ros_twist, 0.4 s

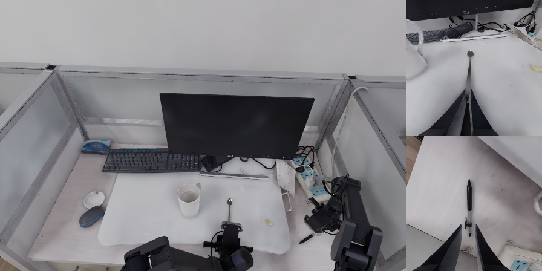R 382 -398 56, -12 14 -98, 81 58 -1, 25. L 321 -49 67, 92 -1 -39, -1 -100 -1, 9. Camera -114 0 1009, 70 7 -71, 11 -99 0

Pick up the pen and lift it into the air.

right_twist: {linear: {x: -0.009, y: 0.008, z: -0.052}, angular: {x: 0.00, y: 0.00, z: 0.00}}
right_gripper: {position: 0.024}
left_twist: {linear: {x: 0.000, y: 0.000, z: 0.000}, angular: {x: 0.00, y: 0.00, z: 0.00}}
left_gripper: {position: 0.030}
